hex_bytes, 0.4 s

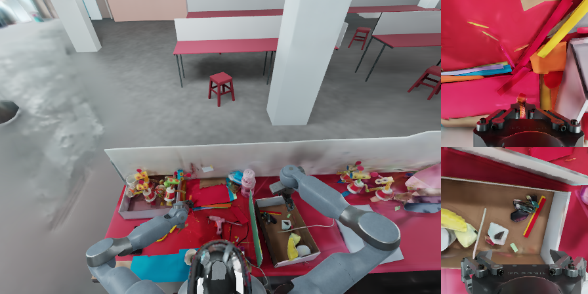R 333 1020 563, 12 99 9, -30 -5 95, 94. L -228 1186 682, 4 72 70, -100 0 6, 10. Camera 1245, -1 71 71, 100 2 0

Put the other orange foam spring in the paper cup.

8008008008008008001618097FC7EC800800800FA6
